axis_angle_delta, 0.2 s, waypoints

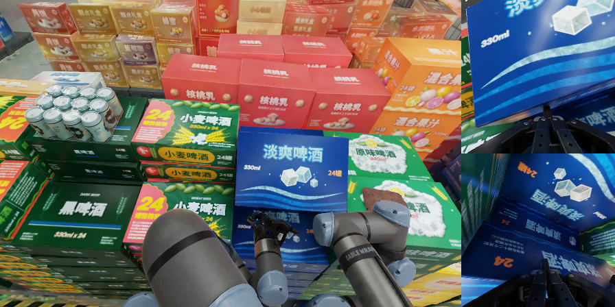R 316 -298 1092, 77 29 -56, -44 89 -14, 0. L 330 -102 1087, 92 -3 -38, -17 -93 -32, 0. Camera -88 29 1857, 67 -1 -74, 1 -100 2

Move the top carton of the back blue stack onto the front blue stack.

right position: -0.1 0.0 -0.4; rotation: -0.23 -0.61 -0.75 0.2; gripper: 0.0
left position: -0.1 0.0 -0.4; rotation: -0.66 -0.64 0.39 0.2
